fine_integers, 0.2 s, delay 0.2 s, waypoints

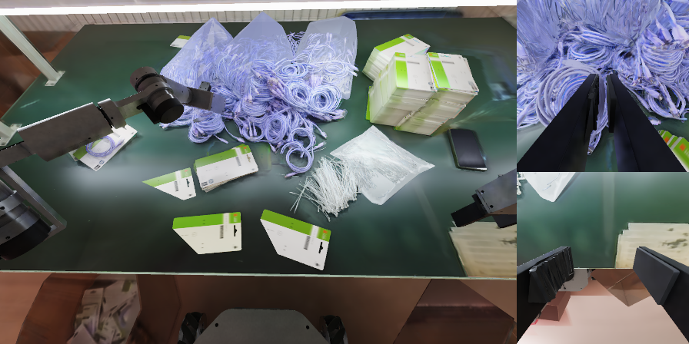R 339 -443 136, -2 1 -100, 0 -100 -1, 72. L 720 153 88, 62 -20 -76, -31 -95 0, 9. Camera 194 -9 552, 52 3 -86, 2 -100 -2
33852,-44261,13619,-31291,76,276,7198,72033,15294,8794,28107,-4499,10441,867

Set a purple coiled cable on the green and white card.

33831,-44274,13601,-31293,78,286,7198,71643,15587,9476,28130,-4388,10415,61
